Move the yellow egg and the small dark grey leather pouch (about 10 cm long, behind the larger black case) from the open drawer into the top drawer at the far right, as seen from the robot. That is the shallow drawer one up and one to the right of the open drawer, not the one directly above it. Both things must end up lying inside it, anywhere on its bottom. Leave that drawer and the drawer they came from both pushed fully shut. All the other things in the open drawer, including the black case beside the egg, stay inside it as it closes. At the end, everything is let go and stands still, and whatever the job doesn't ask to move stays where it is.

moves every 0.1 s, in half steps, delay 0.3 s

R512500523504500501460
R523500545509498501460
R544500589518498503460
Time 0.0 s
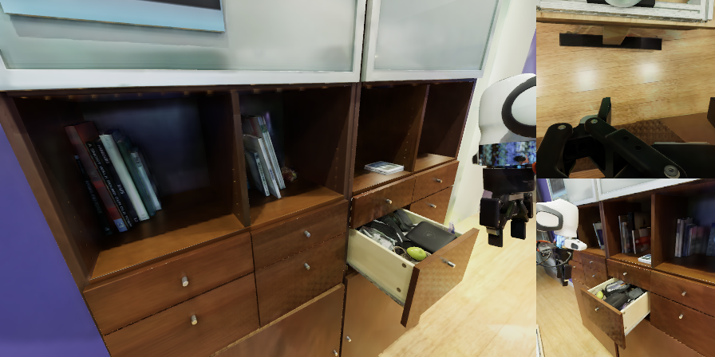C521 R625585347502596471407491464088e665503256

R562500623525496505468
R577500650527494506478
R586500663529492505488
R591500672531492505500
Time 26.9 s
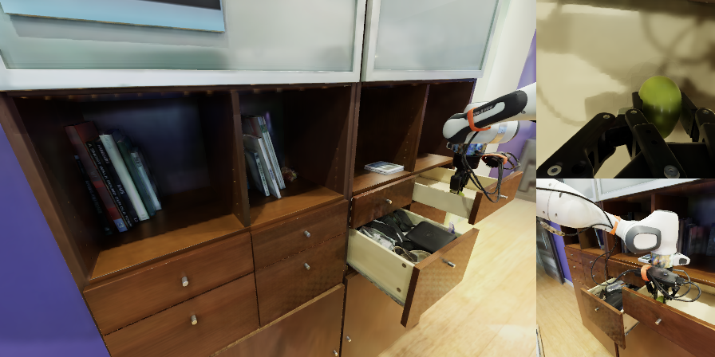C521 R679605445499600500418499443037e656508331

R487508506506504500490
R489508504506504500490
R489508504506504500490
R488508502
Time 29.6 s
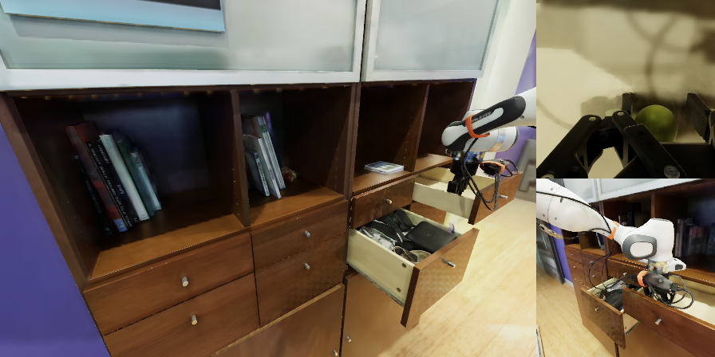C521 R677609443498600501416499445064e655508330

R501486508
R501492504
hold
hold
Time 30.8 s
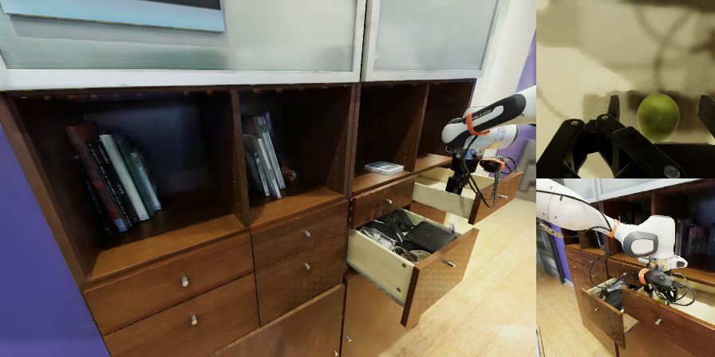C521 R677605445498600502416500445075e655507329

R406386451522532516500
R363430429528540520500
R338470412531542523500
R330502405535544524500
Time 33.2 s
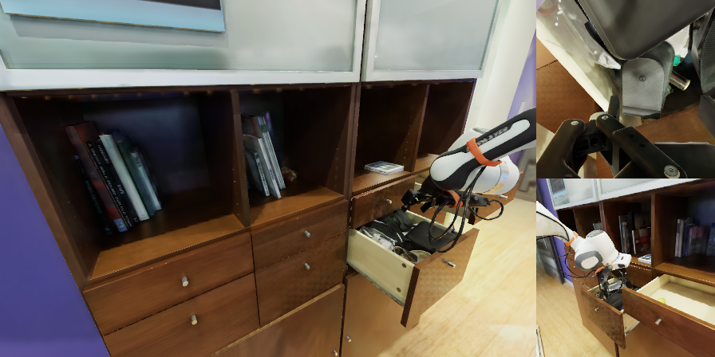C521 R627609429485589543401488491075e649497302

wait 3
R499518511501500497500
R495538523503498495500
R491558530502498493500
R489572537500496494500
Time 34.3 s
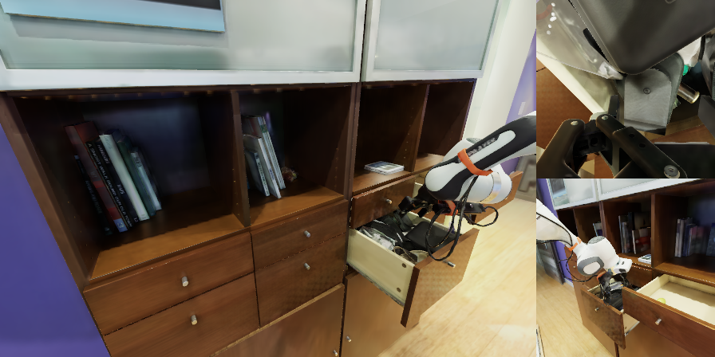C521 R627618431487589543401491490075e647499310

R492518528
R494510521
R495502516
R496498512
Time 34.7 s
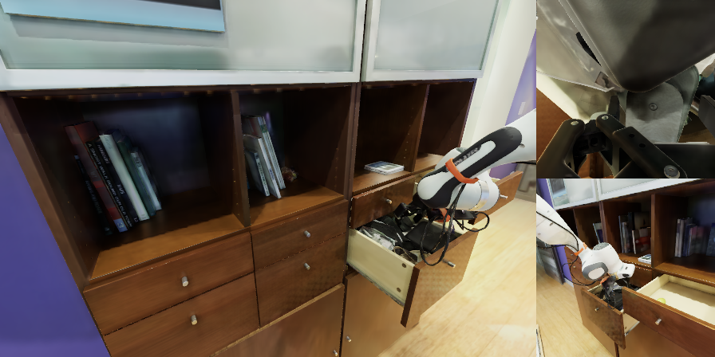C521 R626624435488589543401492489075e646501317

R495496510
R495496510
R494498508
R496500506
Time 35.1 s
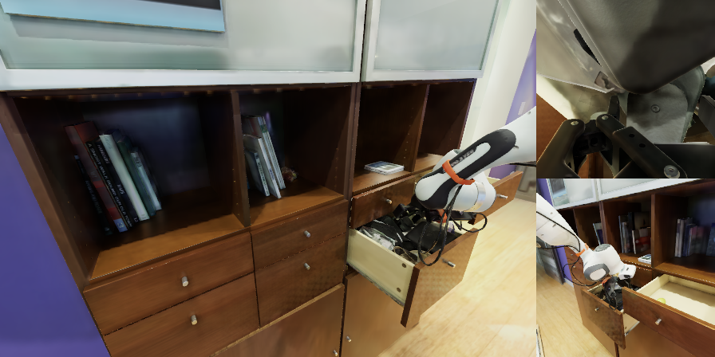C521 R626625436488589543401492489075e646501318

hold
hold
hold
hold
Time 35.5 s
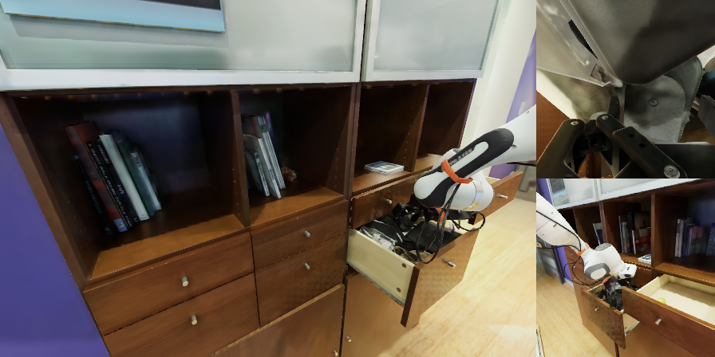C521 R625624437487589544401491489075e646502319

hold
hold
R501500497500500500460
R501500497500500500460
R501500497500500500460
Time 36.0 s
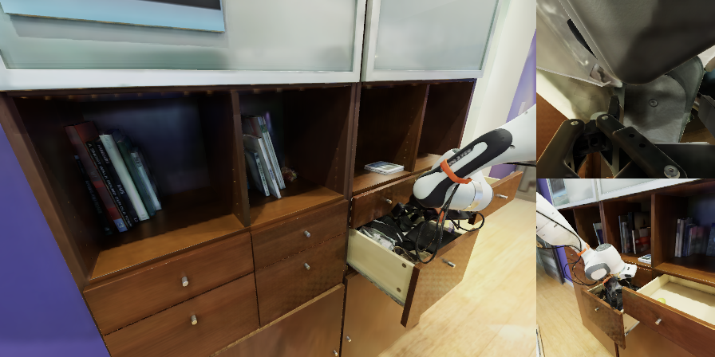C521 R625624437487589544401491489075e646502319

R501500497500500500460
R499500498500500500460
R499500498500500500460
R499500498500500500460
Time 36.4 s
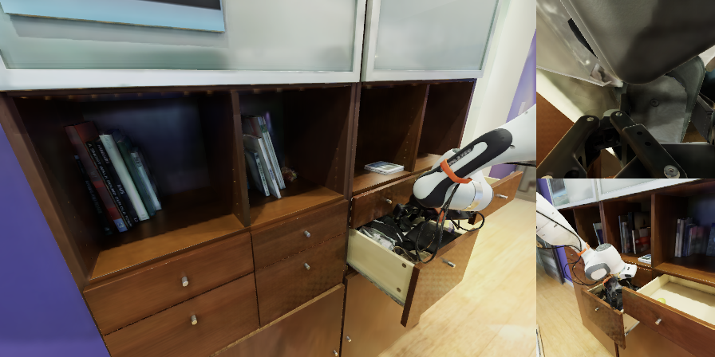C521 R625624437487589544401491489057e646502319

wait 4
R500498494497506503490
R499498490494512506490
R497494484489524512490
R495492478485534518490
R491486472484542522490
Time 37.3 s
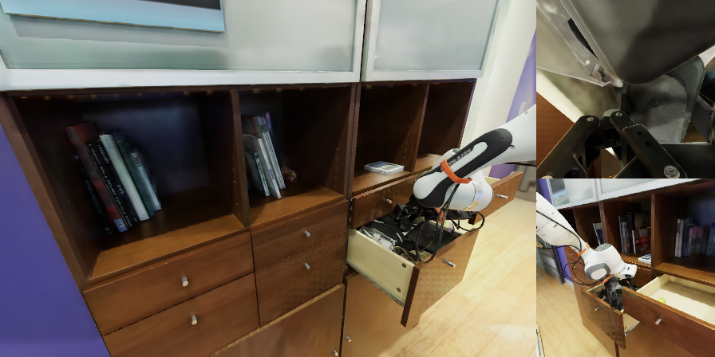C521 R625624437487589544401491490057e646502319

R487480468485548524490
R485470467491546524490
R485464467495542525490
R490454470500532519490
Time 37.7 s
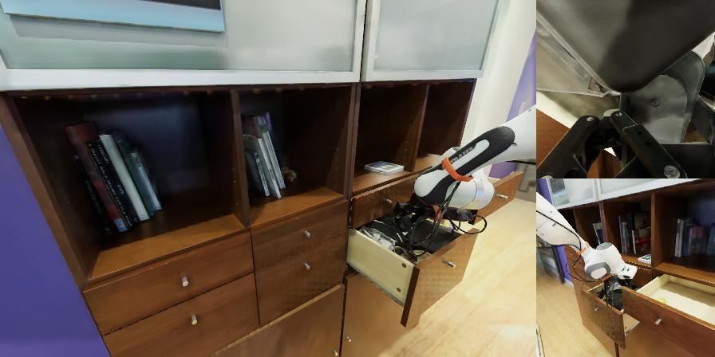C521 R625624435487590540402482508057e646501317

R497444472501522515490
R501424472501514508490
R505406471502510506490
R508400468501506504490
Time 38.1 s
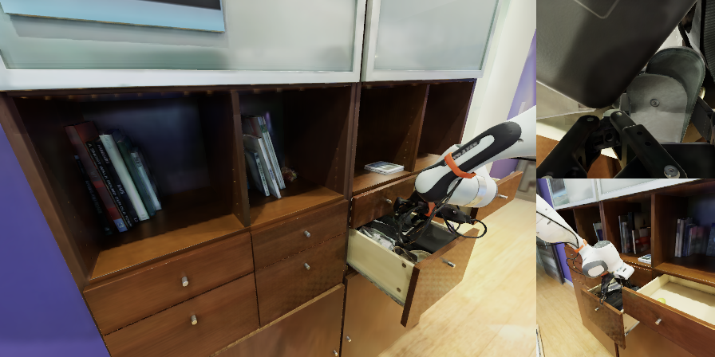C521 R624620433485590541407474524057e646500313

R514404460
R515434463
R515462470
R513486477
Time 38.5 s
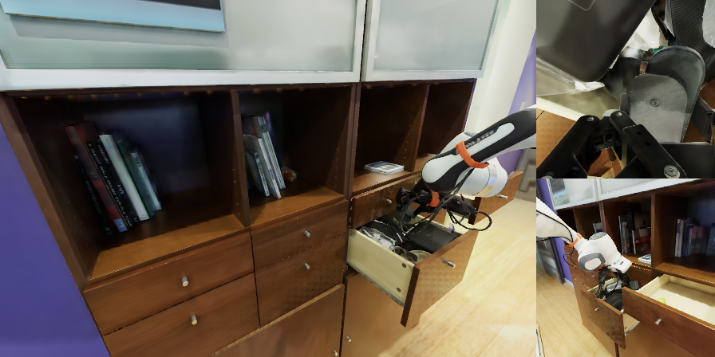C521 R623608431483589542408470526057e648497305

R511498484
R511500488
R510498492
R508496493
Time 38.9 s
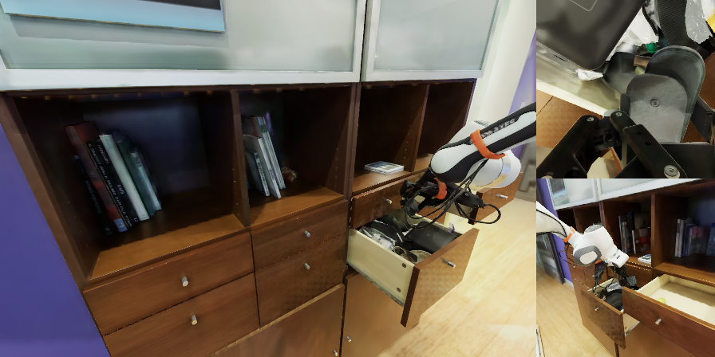C521 R624604428483589543408470526057e650496299

R504494494
R498494494
R496496495
R495498497
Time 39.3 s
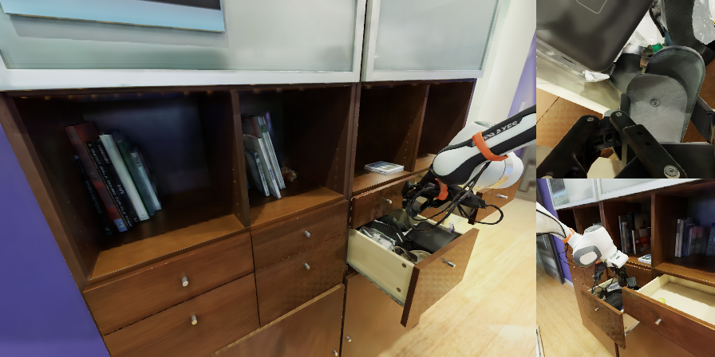C521 R626604428485589542408471528057e650496298

hold
hold
hold
hold
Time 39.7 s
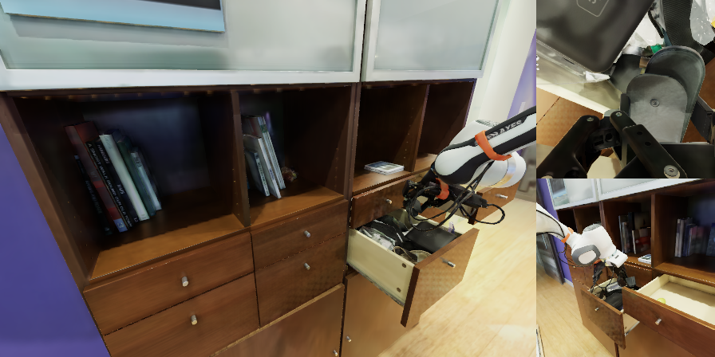C521 R625603427484589542408471528057e650496297

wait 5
R508478499496494495490
R518454496494486489490
R538408494490472482490
R557370494488462477490
R594358509484452470490
R621364523482446466490
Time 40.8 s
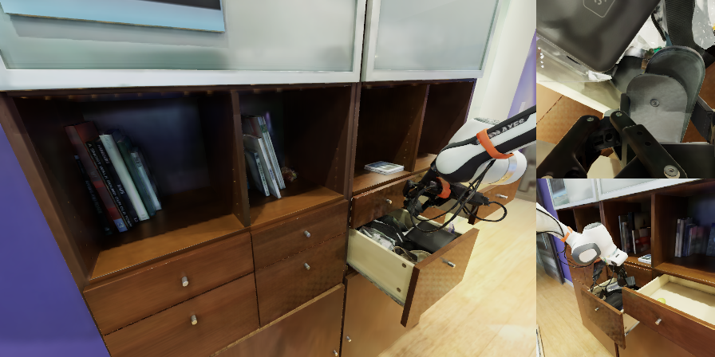C521 R626600426486591538406476523057e651496295

R647406550483448468490
R659448574484450470490
R662486594482454472490
R662510609482456470490
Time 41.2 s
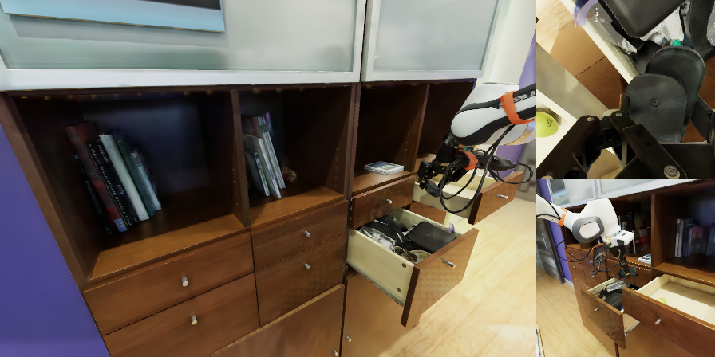C521 R642580426492596528400492502057e654495292

R661518618482456472490
R660518620482456472490
R660518620482456472490
R662518619483456474490
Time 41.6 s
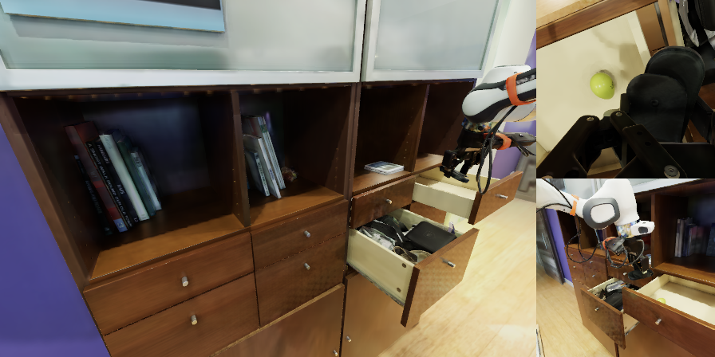C521 R664576433500598521401503484057e654497301

R643556609486462477490
R626594602488468483490
R590630580492478488490
R562646568496486493490
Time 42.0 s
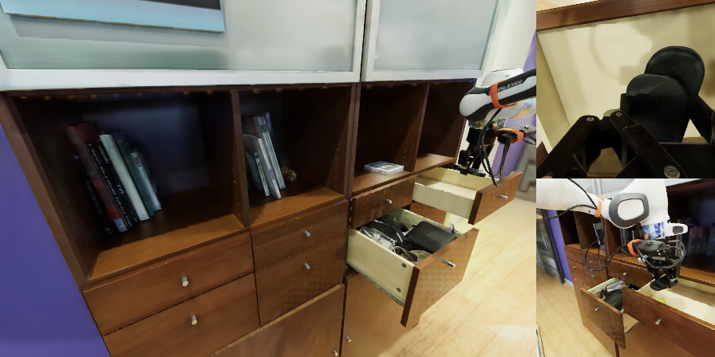C521 R691579448510599513408515463057e656503322

R536626558501490497490
R520600548504492501490
R511568539505494503490
R505548534508494504490
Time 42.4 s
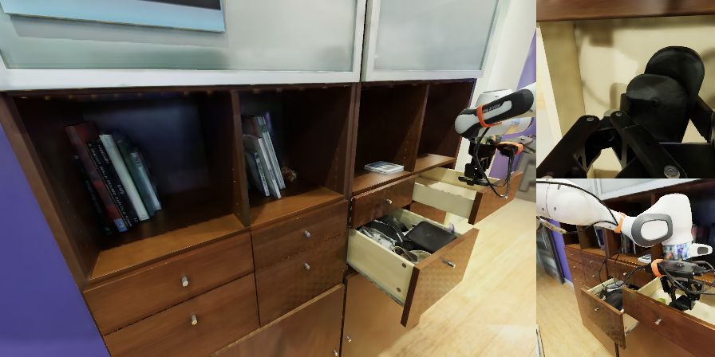C521 R703598454515599508412517456057e658511335

R500530532508494506490
R497520528508494506490
R496514527506496506490
R494512525506496506490
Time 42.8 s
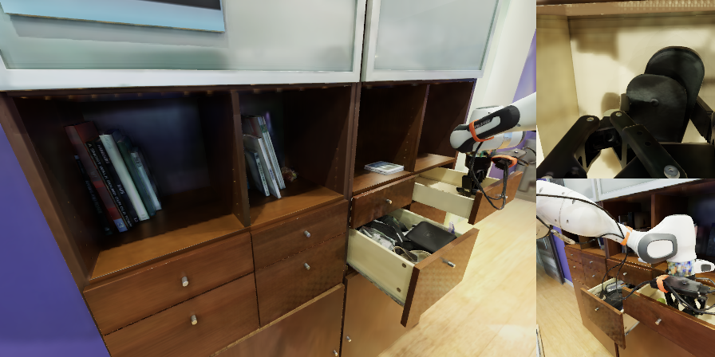C521 R705606456517598507413518455057e658514339

R494512525506496506490
R494512525506496506490
R495512523506496506490
R497510518505496503490
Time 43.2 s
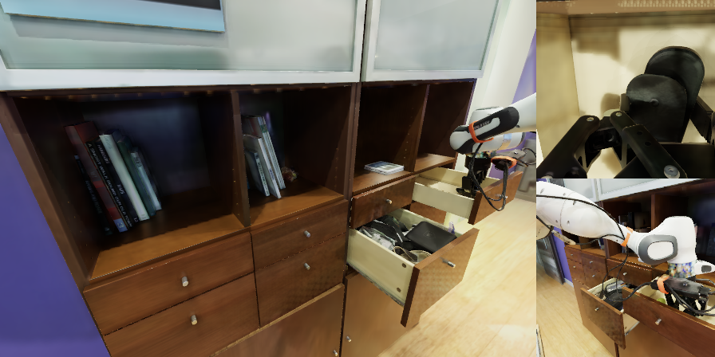C521 R705607456516598508413518455057e658515340

R500508513
R498506507
R497506503
R496506501
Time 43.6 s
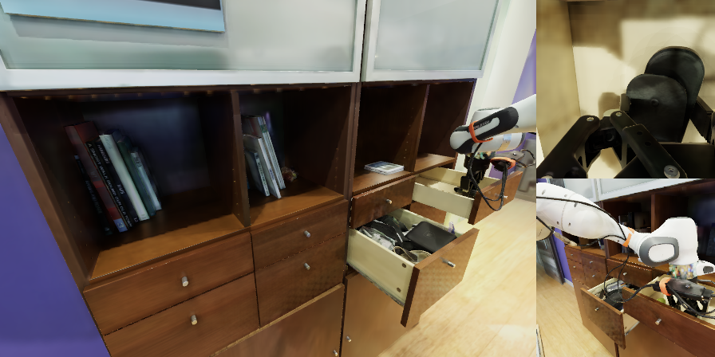C521 R705607458514598511413517454057e659515341

R498506501
R498504501
R497504499
R497504499
R497504499
R497504499
R497504499
R497504499
R499504498
R499504498
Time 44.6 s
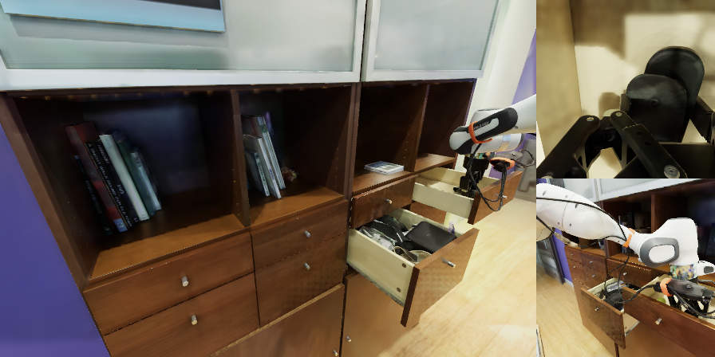C521 R705608459514598511413518453057e659516341

R499504498498500501515
R499504498498500501515
R499504498498500501515
R501498497500502500509
R503492495
R503492495
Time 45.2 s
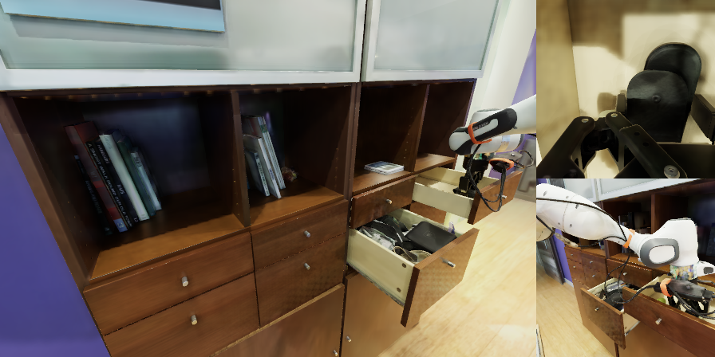C521 R704609459514598511413518453072e659516341

R503492495
R503492495
R503492495
R503492495
R503492495
R499468490501500502500
R496444487
R489404478503500503500
R484370470506498504500
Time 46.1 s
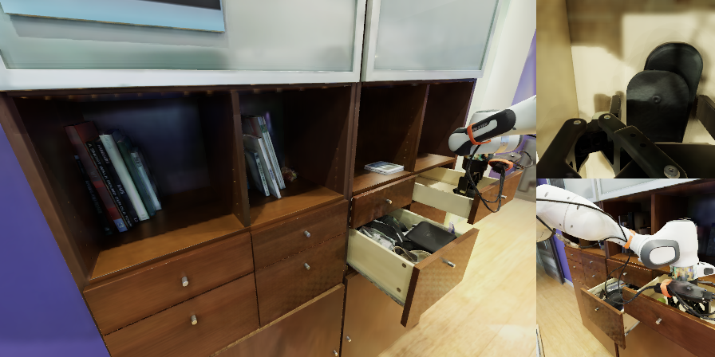C521 R705609459514598511413518454072e659516341

R485342448509496510500
R486330427515494512500
R503362381525492519500
R518402343534488527500
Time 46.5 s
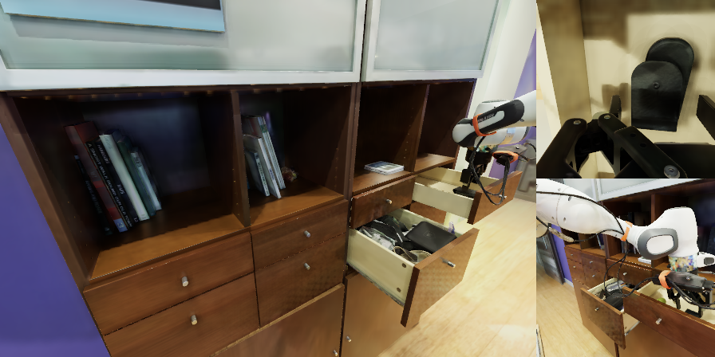C521 R704595459513598515413519455072e659511334

R532450310542486530500
R537482294548484531500
R522532318542486524500
R500570348535488518500
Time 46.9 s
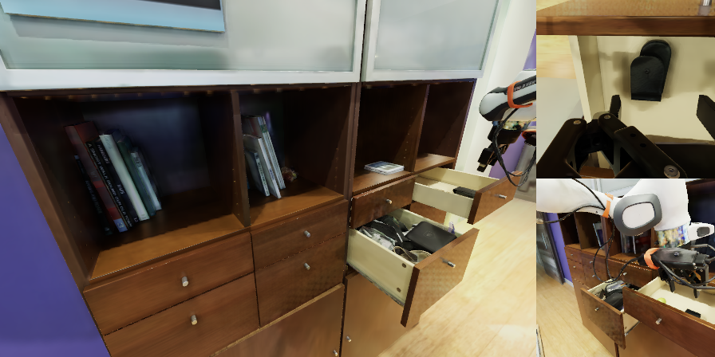C521 R708575444501595530412515456072e660502316

R472592416524490509500
R458600474513492502500
R451568525508492497500
R453536556505494496500
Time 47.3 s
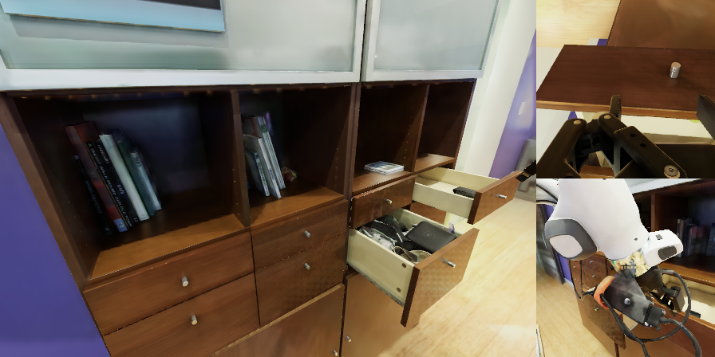C521 R713582421488587547411512455072e660496296

R461510568504494494500
R470498569503494495500
R470494581503496495500
R466492593
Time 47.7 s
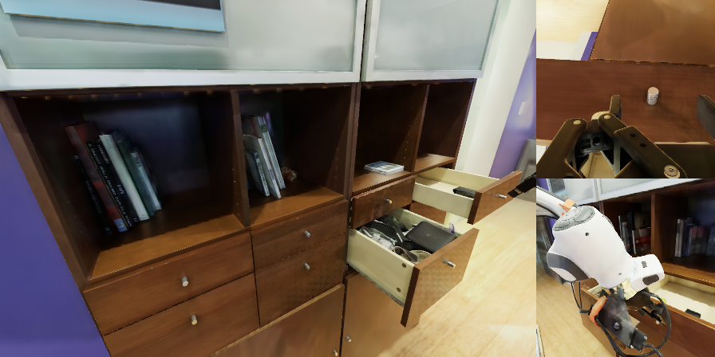C521 R706591424486586549412512454072e660496296

R454494616
R441494640
R432494657
R428494665
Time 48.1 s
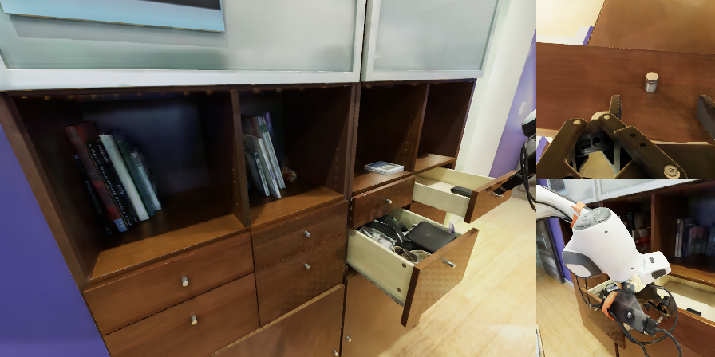C521 R701591431486586548413512453072e659497302

R431494660
R434494652
R448494629
R459494606
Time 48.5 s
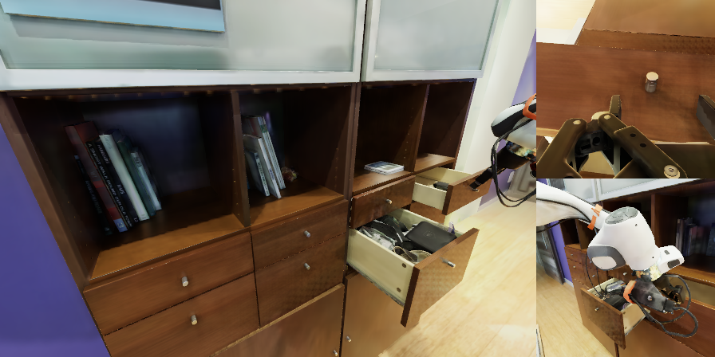C521 R692591449486587548413513453072e658500313

R469494586
R476494573
R477494564
R475494559
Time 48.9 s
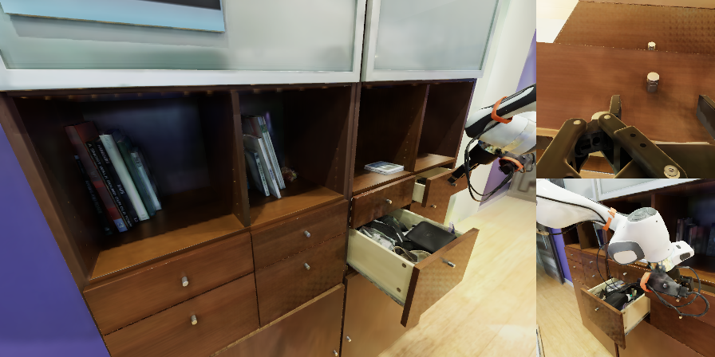C521 R686591462487586549413513453072e656504323

R475494552
R478494547
R478494543
R480494540
